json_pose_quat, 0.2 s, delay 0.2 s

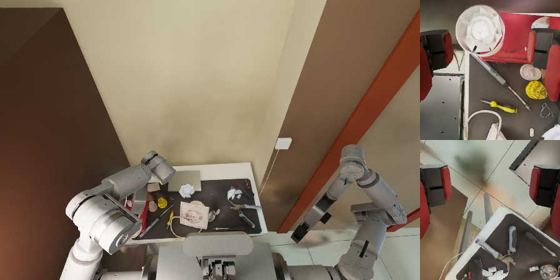R 252 -432 207, -6 5 -100, -61 79 8, 106. L 359 370 213, 1 35 -94, 100 1 1, 106. Camera -114 32 1259, 66 -3 -75, -3 -100 1
{"right": {"position": [0.252, -0.432, 0.207], "rotation": [0.021, 0.324, -0.945, -0.033], "gripper": 0.106}, "left": {"position": [0.359, 0.370, 0.213], "rotation": [0.122, -0.693, -0.699, -0.128], "gripper": 0.106}}

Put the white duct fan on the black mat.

{"right": {"rotation": [0.021, 0.325, -0.945, -0.033]}, "left": {"position": [0.345, 0.357, 0.173], "rotation": [0.148, -0.689, -0.693, -0.152]}}
